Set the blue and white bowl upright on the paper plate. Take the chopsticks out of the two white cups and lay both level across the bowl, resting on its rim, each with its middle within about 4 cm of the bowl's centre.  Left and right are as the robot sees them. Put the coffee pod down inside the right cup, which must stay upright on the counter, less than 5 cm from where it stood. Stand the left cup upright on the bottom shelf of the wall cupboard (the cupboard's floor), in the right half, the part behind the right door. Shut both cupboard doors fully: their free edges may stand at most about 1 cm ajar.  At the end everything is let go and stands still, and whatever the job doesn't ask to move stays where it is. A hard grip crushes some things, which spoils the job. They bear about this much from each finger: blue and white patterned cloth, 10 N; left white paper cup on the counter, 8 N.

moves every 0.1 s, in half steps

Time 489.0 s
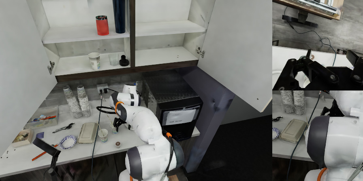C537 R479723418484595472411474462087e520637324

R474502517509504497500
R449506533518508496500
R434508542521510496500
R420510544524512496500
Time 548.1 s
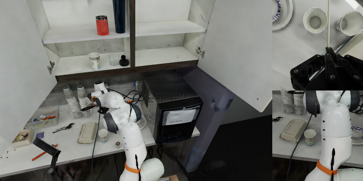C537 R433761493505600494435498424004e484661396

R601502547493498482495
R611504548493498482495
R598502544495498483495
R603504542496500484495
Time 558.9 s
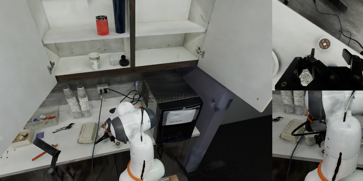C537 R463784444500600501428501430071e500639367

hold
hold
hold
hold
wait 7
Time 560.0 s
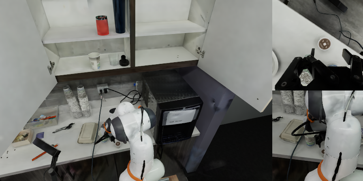C537 R463785444500600501429501430071e500639367

hold
hold
hold
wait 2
R501526501
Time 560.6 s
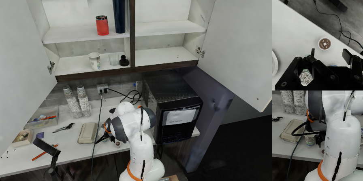C537 R463785444500600501429501430071e500640368

R500548503
R500558500
R500564500
R500556500
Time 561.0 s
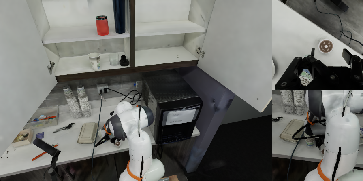C537 R463792444500600501429500430071e498642373

R500546503
R499536504
R500522503
R499518501
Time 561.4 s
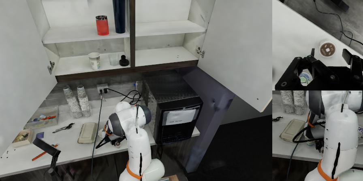C537 R463798445500600500428500430071e495645378

R499516501
R500516500
R500518500
R500520500
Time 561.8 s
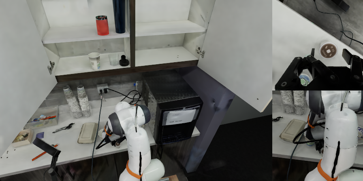C537 R463801445500600500428500430071e495646380

R499516499
R499510499
R499504499
hold
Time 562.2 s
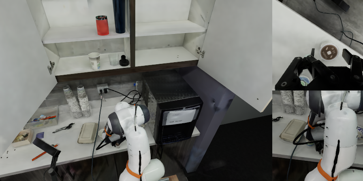C537 R463802445500600500428500430071e494647382

hold
hold
R499500499499498499460
R500500500499498499460
R503500500499500499460
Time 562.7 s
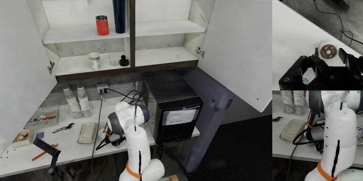C537 R462802445500600500429500430052e494647381

R503500500499500499460
R503502497499500499460
R503502497499500499460
R503500497499500499460
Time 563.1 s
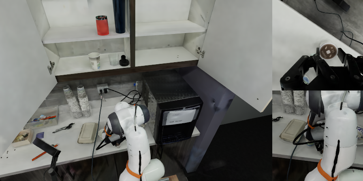C537 R462802445500600501429500429049e494647381

R503500497
R503500497
R503500497
hold
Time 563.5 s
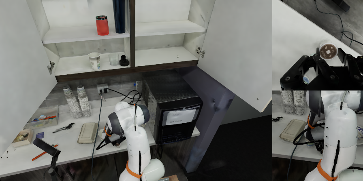C537 R463802445500600500429500429049e494646381

R500454503500512500490
R498406510500522500490
R496360515500530500490
R493326518503534503490
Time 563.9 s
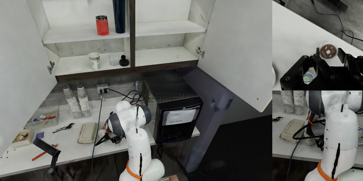C537 R463793447502600498423500437049e496644376

R491360508506526503490
R486366517504528504490
R481376529503532503490
R475400552501534504490
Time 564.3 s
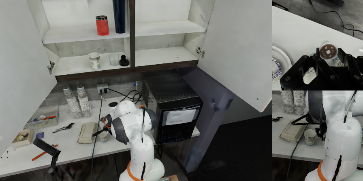C537 R462774451502600500414501449049e501639365

R469422575501532504490
R466444586501528504490
R471470565500520503490
R466496572499518504490
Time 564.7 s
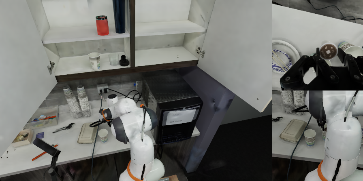C537 R460764461502600501408502460049e501639367

R465514579499516504490
R462520587499516504490
R464518577499514504490
R465516570499512504490
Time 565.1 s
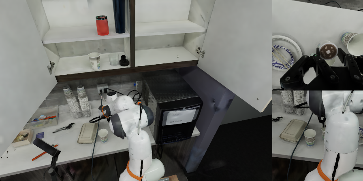C537 R458767472502600501406502467049e497643375

R465512562499512504490
R470506555499510504490
R471504548499510504490
R473502541499508504490
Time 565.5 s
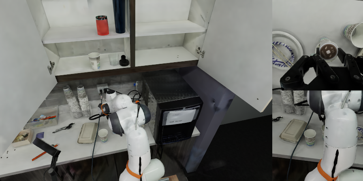C537 R456769479503600500404503471049e495646381

R474502534500508506490
R476502529500506506490
R477502525500506506490
R477500525498506507490
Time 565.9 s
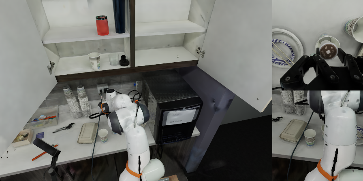C537 R455769483503600501404503473049e494649384

R476500524498506507490
R477498519498504507490
R479498512498504507490
R480498508498504507490
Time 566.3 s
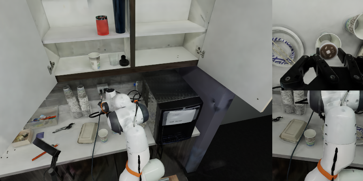C537 R454770485503600501404503473049e493650386

R480498505498504507490
R482496504498504507490
R482496504498504507490
R483496503500502506490
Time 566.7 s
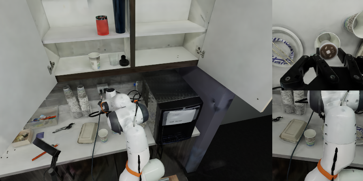C537 R453770485502600500403502475049e493650386

R487498501
R490500498
R493502498
R496502499
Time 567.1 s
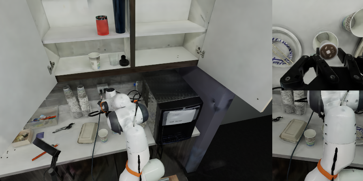C537 R452769485501600500403501475049e493650386

hold
hold
hold
R501530501
R501554501
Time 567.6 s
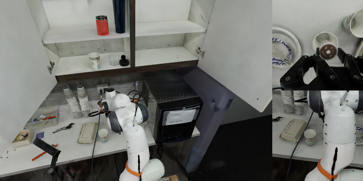C537 R452771485501600500403501475049e492651387

R500566503
R501572501
R500564500
R501552499
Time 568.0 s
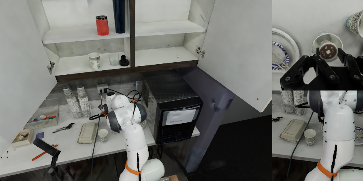C537 R452781486501600499403501475049e490654391

R501540499
R500524497
R500518497
R500516497
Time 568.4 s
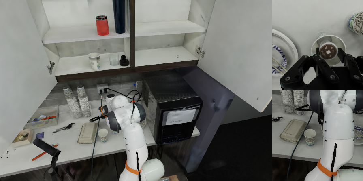C537 R452785486501600499403501475049e489656393

R500518497
R503520497
R503522497
R503520497
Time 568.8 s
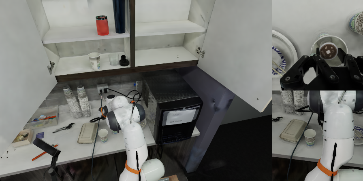C537 R452788486501600499403501475049e489657394

R503514497
R501508496
R503502497
R501500499
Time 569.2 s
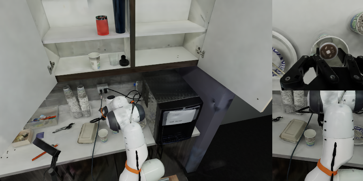C537 R452789486501600500403501475049e489658395

hold
hold
R501500496
R503502494
R504500493
